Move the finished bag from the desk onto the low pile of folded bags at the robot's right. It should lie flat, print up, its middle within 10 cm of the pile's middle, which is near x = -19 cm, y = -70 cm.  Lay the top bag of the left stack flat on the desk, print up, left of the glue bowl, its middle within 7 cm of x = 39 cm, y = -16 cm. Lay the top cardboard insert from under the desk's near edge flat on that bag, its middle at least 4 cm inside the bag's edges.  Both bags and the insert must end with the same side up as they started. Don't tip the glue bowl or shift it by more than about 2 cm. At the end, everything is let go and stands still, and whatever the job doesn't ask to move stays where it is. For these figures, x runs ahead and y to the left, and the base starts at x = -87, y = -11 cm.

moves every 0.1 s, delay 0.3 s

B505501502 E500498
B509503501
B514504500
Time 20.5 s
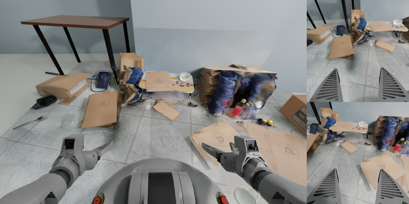C541 R573634325499563577600499502119e556582180 L435631327496561579600503502119e437579177 E500542

B518505500
B520506500
B521507500
B521507500
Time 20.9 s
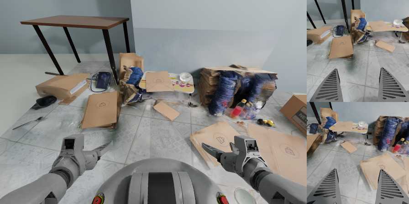C541 R569632329500563577600499501119e551581183 L431629331497561579600503502119e432577181 E500542

B521507500
B521507500
B521508500
B521508500
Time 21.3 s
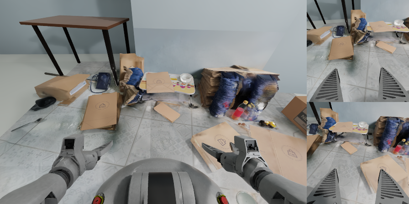C542 R573633327500563577600499501119e556582181 L435630328496561579600503502119e437579179 E500542

B520508500
B520508501
B520507500
B521507500
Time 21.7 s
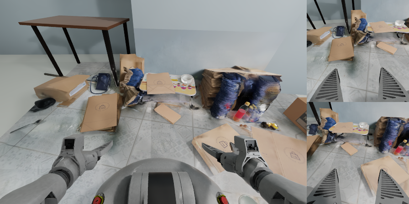C542 R573634325500563577600499501119e555582180 L435631327497561579600503502119e436579178 E500542

B521507500
B521507500
B521508501
B521508500
